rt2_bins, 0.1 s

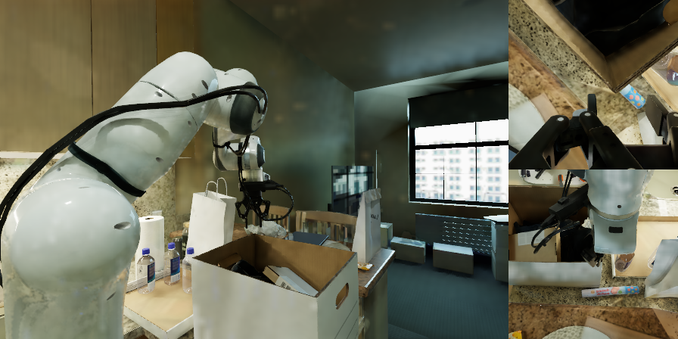R 670 225 291, 2 -2 -100, -71 70 -2, 52. Camera -106 -354 514, 80 59 0, 59 -80 -1

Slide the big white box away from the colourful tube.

0 128 128 128 128 128 128 103
